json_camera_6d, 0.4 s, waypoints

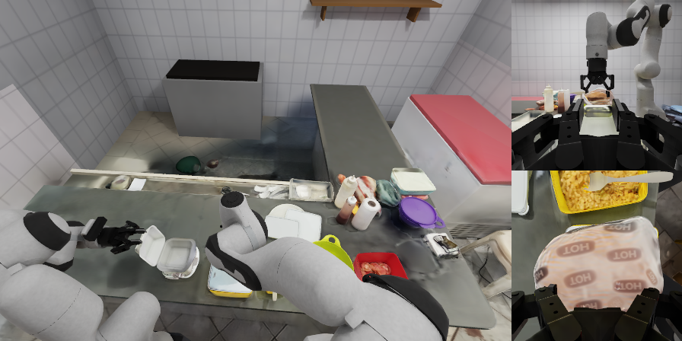R -67 310 892, 0 69 72, -7 72 -69, 71. L -452 256 878, 98 -6 -18, -8 72 -69, 34. Camera 1072, 0 -69 -72
{"right": {"position": [-0.067, 0.310, 0.892], "rotation": [0.998, 0.045, -0.047, -0.066, 0.718, -0.693], "gripper": 0.071}, "left": {"position": [-0.452, 0.256, 0.878], "rotation": [-0.172, -0.687, -0.706, -0.076, 0.724, -0.686], "gripper": 0.034}}

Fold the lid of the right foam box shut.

{"right": {"position": [-0.067, 0.309, 0.893], "rotation": [0.998, 0.041, -0.043, -0.060, 0.720, -0.691], "gripper": 0.071}, "left": {"position": [-0.452, 0.256, 0.877], "rotation": [-0.169, -0.687, -0.707, -0.074, 0.724, -0.686], "gripper": 0.033}}
